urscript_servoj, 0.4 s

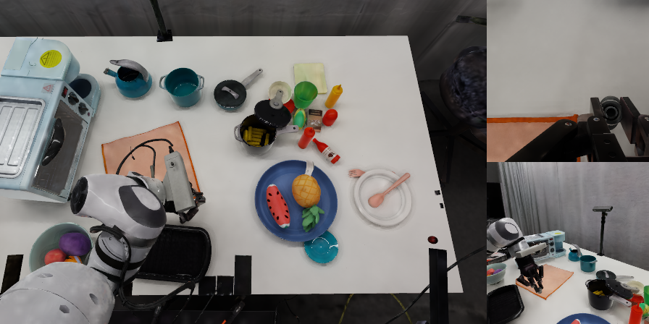R joints 23 11 -18 -138 -52 144 -57, 504 -40 86, 15 -51 -85, -96 -29 1, 21. Camera 345 -165 882, 32 0 -95, 0 -100 0
servoj([0.4024, 0.1900, -0.3188, -2.4166, -0.9092, 2.5111, -0.9997])
rq_move(195)

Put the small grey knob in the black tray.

servoj([0.4579, 0.0512, -0.2758, -2.5564, -0.8909, 2.3949, -0.8290])
rq_move(255)
